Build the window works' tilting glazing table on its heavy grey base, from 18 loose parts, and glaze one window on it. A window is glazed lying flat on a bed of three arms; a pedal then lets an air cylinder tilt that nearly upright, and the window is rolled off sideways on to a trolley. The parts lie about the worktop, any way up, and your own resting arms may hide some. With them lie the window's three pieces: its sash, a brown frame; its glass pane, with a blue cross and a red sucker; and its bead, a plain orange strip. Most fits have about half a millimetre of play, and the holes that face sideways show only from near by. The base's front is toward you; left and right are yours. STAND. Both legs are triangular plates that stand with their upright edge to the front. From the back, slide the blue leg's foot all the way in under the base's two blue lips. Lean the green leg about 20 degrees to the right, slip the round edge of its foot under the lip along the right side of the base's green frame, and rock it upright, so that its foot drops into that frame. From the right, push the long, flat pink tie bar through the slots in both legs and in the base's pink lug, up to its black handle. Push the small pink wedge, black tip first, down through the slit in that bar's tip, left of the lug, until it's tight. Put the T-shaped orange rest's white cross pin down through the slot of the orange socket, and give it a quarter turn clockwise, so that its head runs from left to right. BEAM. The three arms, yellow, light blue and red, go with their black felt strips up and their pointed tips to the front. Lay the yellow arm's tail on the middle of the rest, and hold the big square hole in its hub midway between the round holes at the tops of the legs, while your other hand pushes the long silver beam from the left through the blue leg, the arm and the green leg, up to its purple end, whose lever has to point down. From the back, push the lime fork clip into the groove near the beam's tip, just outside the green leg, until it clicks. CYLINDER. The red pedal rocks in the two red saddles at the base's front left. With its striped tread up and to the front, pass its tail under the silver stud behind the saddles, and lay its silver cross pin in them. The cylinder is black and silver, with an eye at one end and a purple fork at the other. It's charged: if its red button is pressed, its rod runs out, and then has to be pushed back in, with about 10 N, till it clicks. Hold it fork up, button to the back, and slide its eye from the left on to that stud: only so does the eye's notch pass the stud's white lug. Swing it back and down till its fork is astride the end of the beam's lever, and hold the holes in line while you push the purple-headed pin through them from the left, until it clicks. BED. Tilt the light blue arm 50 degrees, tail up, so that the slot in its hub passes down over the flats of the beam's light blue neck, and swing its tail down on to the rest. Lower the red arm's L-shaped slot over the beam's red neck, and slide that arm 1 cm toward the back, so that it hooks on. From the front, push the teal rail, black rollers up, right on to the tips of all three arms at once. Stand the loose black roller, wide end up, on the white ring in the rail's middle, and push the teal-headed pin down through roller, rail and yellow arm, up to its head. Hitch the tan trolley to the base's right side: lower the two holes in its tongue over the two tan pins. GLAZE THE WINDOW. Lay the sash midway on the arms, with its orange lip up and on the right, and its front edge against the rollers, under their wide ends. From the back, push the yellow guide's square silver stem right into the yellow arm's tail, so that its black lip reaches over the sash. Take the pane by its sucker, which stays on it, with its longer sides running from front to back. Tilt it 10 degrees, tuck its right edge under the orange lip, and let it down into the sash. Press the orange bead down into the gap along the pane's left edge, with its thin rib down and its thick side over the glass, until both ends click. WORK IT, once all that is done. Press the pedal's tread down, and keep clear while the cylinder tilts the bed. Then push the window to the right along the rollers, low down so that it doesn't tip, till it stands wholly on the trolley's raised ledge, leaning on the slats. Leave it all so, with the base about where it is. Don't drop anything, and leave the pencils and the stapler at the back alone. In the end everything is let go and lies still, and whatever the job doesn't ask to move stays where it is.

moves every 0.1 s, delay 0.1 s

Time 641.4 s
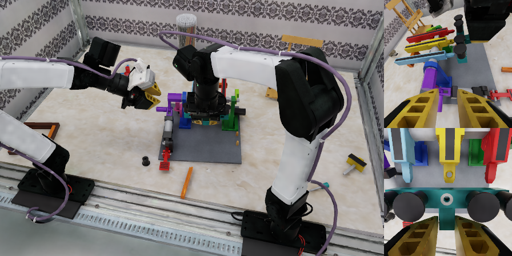C543 R502656424502596526600500493018 L470645437586550512496530405022

L504497489506507495500
L504497490506506495500
L503497492505505496500
L502496493505505496500
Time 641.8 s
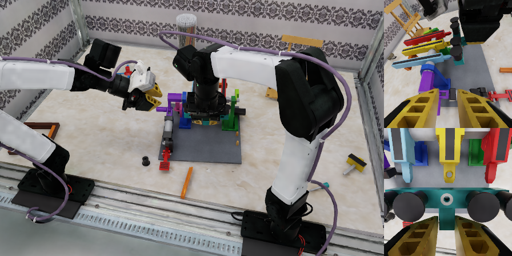C543 R502656424502596526600500493018 L471645436587549510494531405022

L501496494505504496500
L501496494505504496500
L501497494505504496500
L501497495504503497500
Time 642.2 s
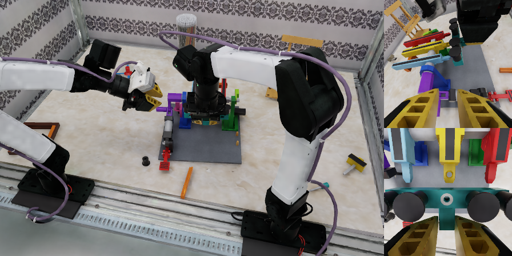C543 R502656424502596526600500493018 L471645435587548510493533406022

L501497497503502498500
L501497498
hold
hold
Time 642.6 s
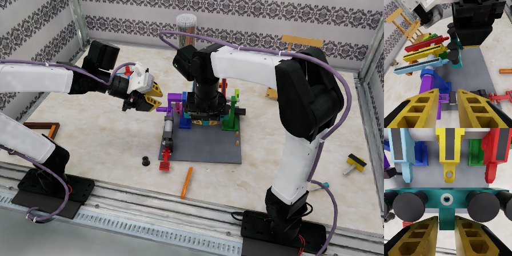C543 R502656424502596526600500493018 L471644435589545509492536407022

L500502500
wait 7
R501500503
R502500504
R502500504
R501500503
R501500503
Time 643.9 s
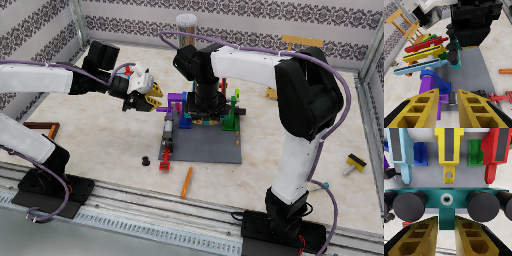C543 R502656424502596526600500492018 L471644434589545509491536407022

R500500503
R500499504
R500499506
R500499507501500501490
R500499507
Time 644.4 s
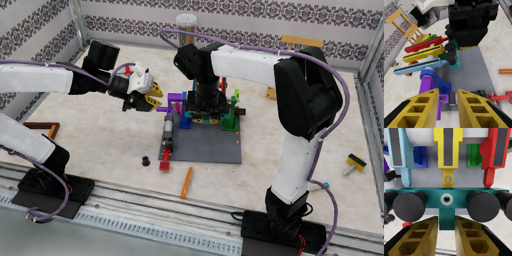C543 R503656425503596526600499492018 L471644434589545509492536407022

R500499507
R499499509502500500490
R499499509
R499498510503500501490
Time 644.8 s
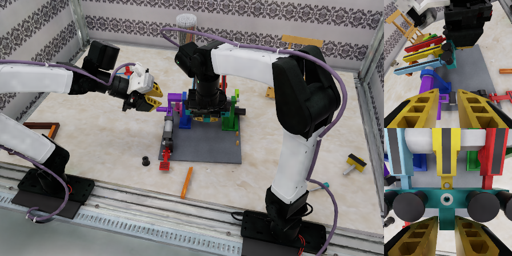C543 R503656427503596526600499492018 L471644434589545510492536407022

R499498510
R499498508
R498498507
R498498507
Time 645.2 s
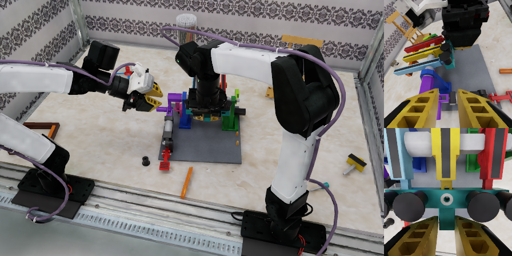C543 R503656428503596526600499492018 L471644435589545510492536407022

R498498507
R498498507
R498498506
R498498505
R498498504
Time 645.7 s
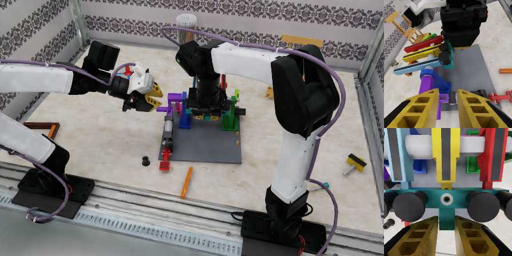C543 R503656428503596527600500492018 L471644435589546510492536407022

R498498503
R498498503
R499498503
R499499503
R499499502
R499499502
R499499502
R500499502
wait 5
R500498506
R500498510
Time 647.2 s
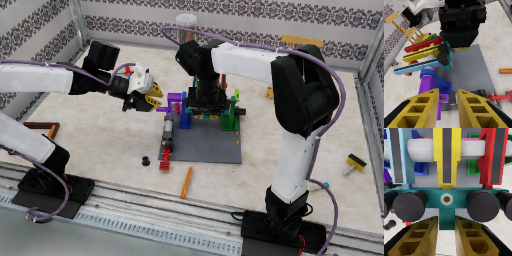C543 R503656429502596528600500492018 L471644435589546510492536407022

R500498512501501500490
R500498509
R499497509
R499496509503500501490
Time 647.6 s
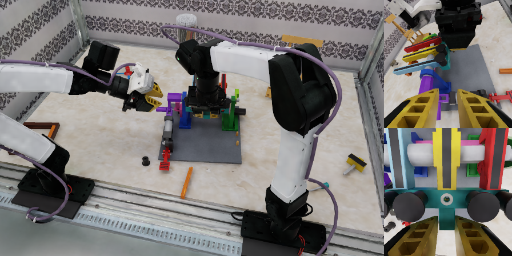C543 R503656430503596527600499492018 L471644435589546510492536407022

R499498506502500501490
R498499503501500501490
R498499504
R499500501500499501490
R499501499499499501490
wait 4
R499500500500500501525 L496499506498497501500
R500500501500500500525 L492498512497494502500
R500500501500500500519 L485497521493488505500
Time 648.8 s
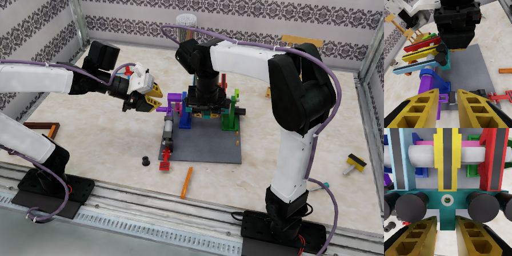C543 R503656431502596529600500492032 L471645434588546509492534407022

R503502494497500498500 L479495529491482507500
R504504492496500497500 L473493533489478509500
R504504492496500498500 L468495532488477510500
R504497489496500498500 L464495529487476510500
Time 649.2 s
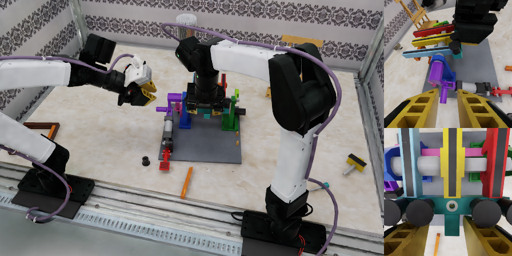C543 R502655433501595531600502492042 L464643443582554520507525403022

R504489487496500498500 L462495527487476510500
R506482483495500497500 L460494523487476509500
R507478478494501496500 L460492521487476509500
R508475478494501496500 L458492518487476509500
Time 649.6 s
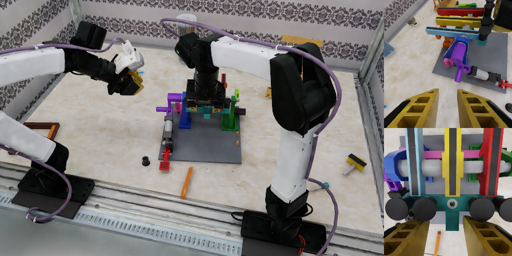C543 R502650433501595531600502492042 L453641451570564531529515405022

R507474478494500496500 L458491515487476508500
R500469479492496495500 L456492511487477508500
R494466478490491494500 L455492508487477508500
R496479478489491493500 L467494504491483506500
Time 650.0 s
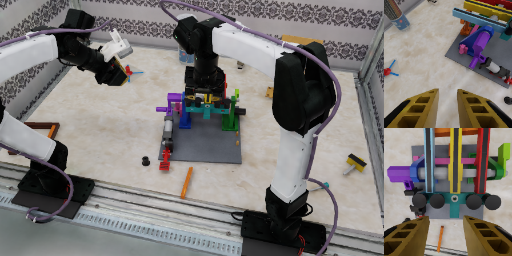C543 R499637434498594534600504495042 L441638456557573538549507413022

R492497474486485491500 L467494500491483506500
R487508471484480489500 L464492499490482506500
R477510473484475489500 L457486499490478506500
R471510473485472491500 L455484497490477507500
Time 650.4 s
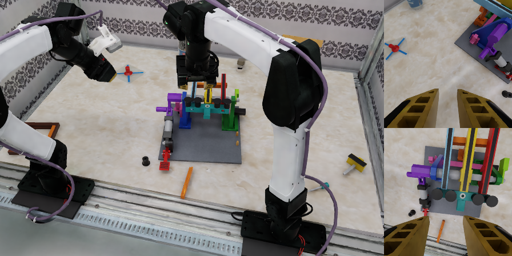C543 R492632434497595531599499511042 L431635456546579541564503423022

R472515471484472492500 L455487492489477507500
R474519469484472491500 L456488489488477506500
R474523469484473492500 L459488488489479505500
R474525468485473492500 L463488487491481505500
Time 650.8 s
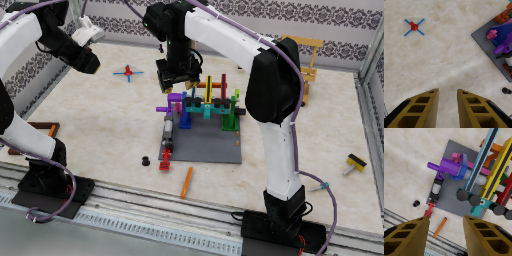C543 R481635431495597526593496536042 L419631455532585542579500439022

R475528467485473492500 L469489487492484504500
R474530466485473492500 L474490487493486504500
R474533466485473492500 L478491489494488504500
R474536466486474493500 L481493490495490503500
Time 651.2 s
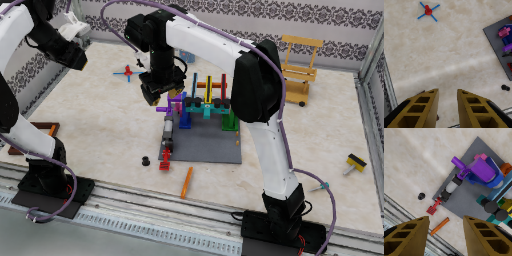C543 R470642427494598518580494559042 L412627452524588541587499451022

R476539466486475493500 L483494491496491503500
R476540467487477495500 L485494492497492502500
R482533473489482496500 L488494494498494502500
R483536474490484497500 L489494495499495502500
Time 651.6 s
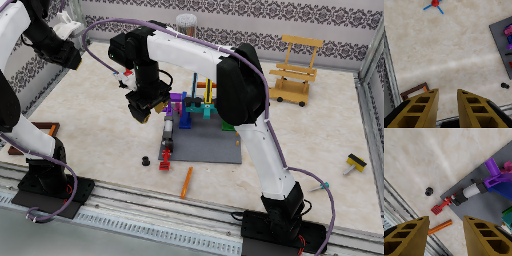C543 R463651421496599511565494576042 L409627450520590539590499457022

R485540474490485496500 L490494496499495502500
R490537475490489496500 L491494497499496502500
R494540474490490495500 L492494498500497501500
R498538474490492495500 L493495498
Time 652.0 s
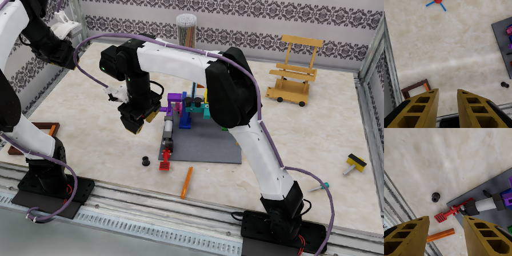C543 R458658419495599509556495583042 L407626450519591538591499459022

R500533476491493495500 L494496498
R501532476491494495500 L496496499
R503531477491495495500 L496496499
R505530477490496495500 L496496499
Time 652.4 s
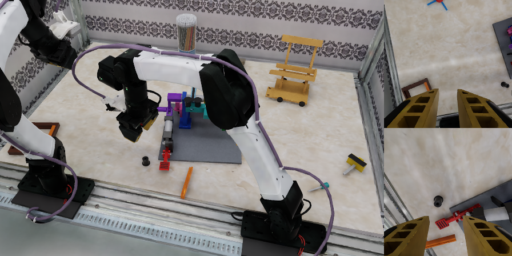C543 R457663418495600509551495586042 L407626449518591538592499460022

R505529477490497495500 L497497499
R506527477490497495500 L499498499
R507526477491497495500
R507524477491498495500
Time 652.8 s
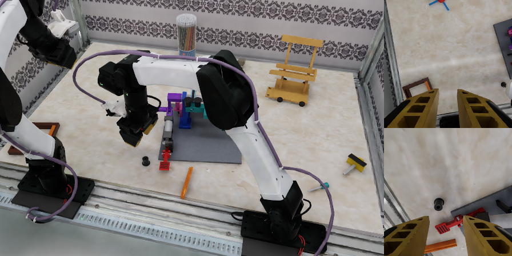C543 R456667417495600508550495587042 L406625449518591538592499461022

R508523477491498495500
R508523478491498495500
R508521478491498495500
R508519478491498495500
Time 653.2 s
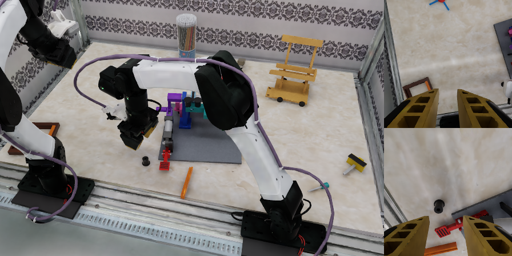C543 R456669417496600508549495587042 L406625449517591538592499461022

R508517478491499495500
R509517477491499495500
R509517477491499495500
R509516477491499495500
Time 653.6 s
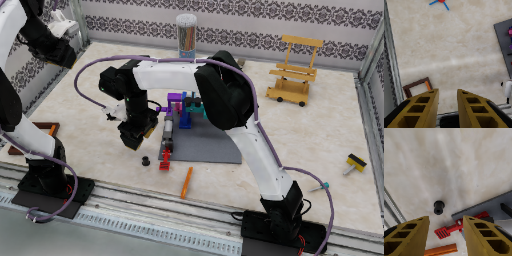C543 R457670416496600507549496587042 L406625449517591538592499461022

R507512481492499496500
R505507488494500497500
R506505493496500497500
R506503495497500497500
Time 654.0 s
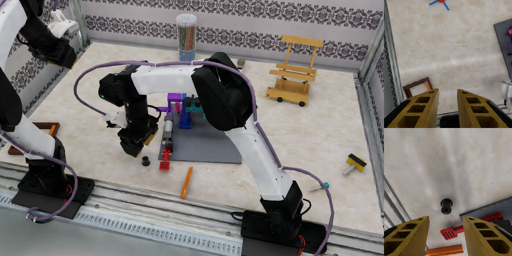C543 R456673413496600502548500588042 L406625449517591538592499461022

R507501496498500497500
R506501497
R504500499
R503500500
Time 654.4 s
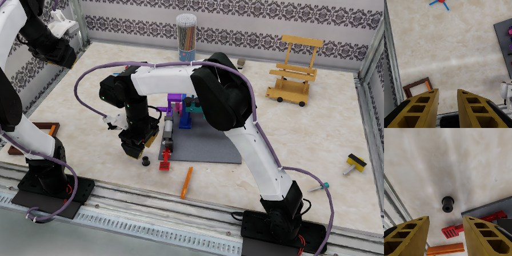C543 R458673412498600500548501588042 L406625449517591538592499461022

hold
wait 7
R499504501500503500500
R499509501500505499500
R500514501500508499500
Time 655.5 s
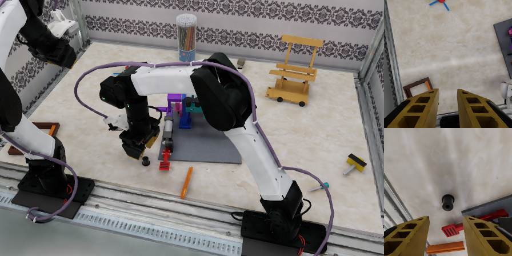C543 R458674411500600499548501587042 L406625449517591538592499461022

R500516503500510499500
R499516503500509500500
R496514504501507501500
R494511504502505502500
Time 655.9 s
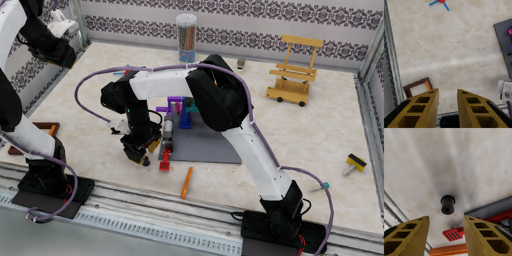C543 R460679410504600497554501584042 L406625449517591538592499461022

R493510504502503503500
R494510505502503503500
R494510505502502503500
R494511504502502503500
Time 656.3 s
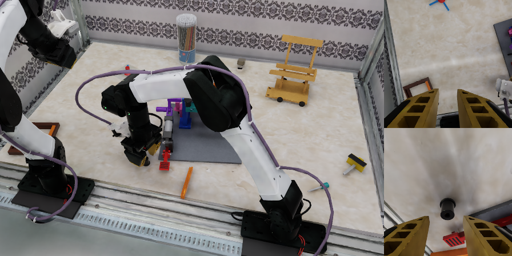C543 R460681410504600497555501583042 L406625449517591538592499461022

R494511504502502503500
R494508504502502503500
R493506504502501503500
R493504504502501503500
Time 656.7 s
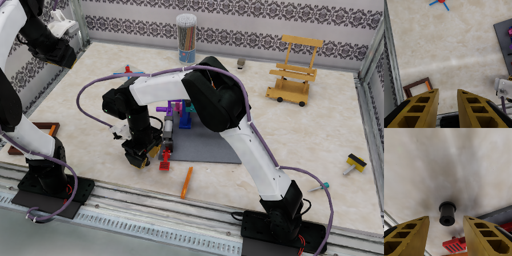C543 R460683410504600497556501583042 L406625449517591538592499461022

R494503504502501503500
R494503504502502503500
R494503504502501503500
R495503504502501503500
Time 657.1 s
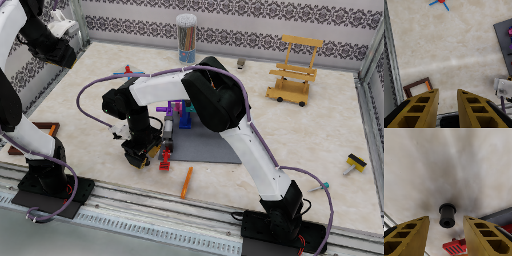C543 R459683411503600497556501583042 L406625449517591538592499461022

R496502503
R498501502
hold
hold
